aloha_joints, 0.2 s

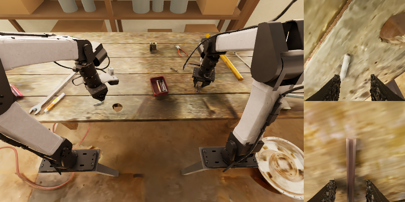R joints 7 115 78 -53 0 25, 357 -264 13, -1 0 -100, -32 -95 0, 34. L joints -18 96 65 -62 0 33, 260 225 59, -6 2 -100, -78 -62 4, 35. Camera -83 1 556, 54 -2 -84, -2 -100 1
[-0.316, 1.681, 1.127, -1.077, 0.002, 0.575, 0.37, 0.122, 2.004, 1.358, -0.929, -0.007, 0.434, 0.36]

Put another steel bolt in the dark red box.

[-0.244, 1.619, 1.019, -0.974, -0.004, 0.843, 0.37, 0.125, 2.004, 1.348, -0.920, -0.001, 0.442, 0.38]
